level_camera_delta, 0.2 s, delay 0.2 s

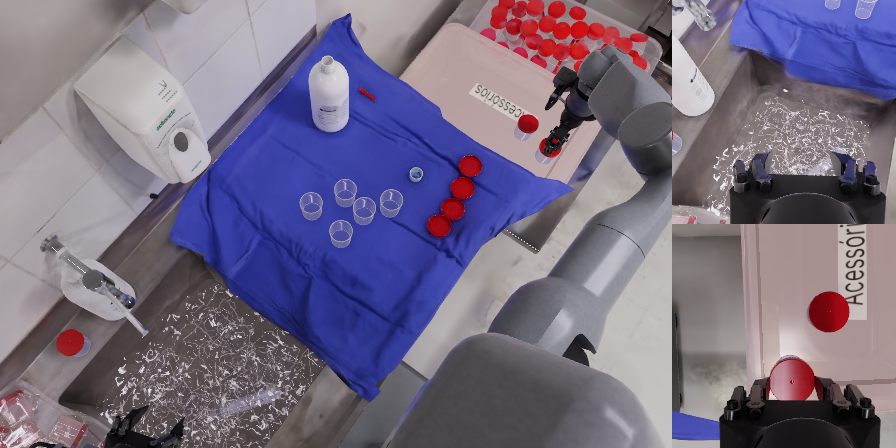R 524 1256 669, 0 100 0, 60 0 80, 51. L -292 1035 38, 15 85 51, 96 0 -29, 68. Camera 1498, 0 94 35, 100 0 0

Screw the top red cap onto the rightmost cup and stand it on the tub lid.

R500526498499500500459 L500500500500500500501
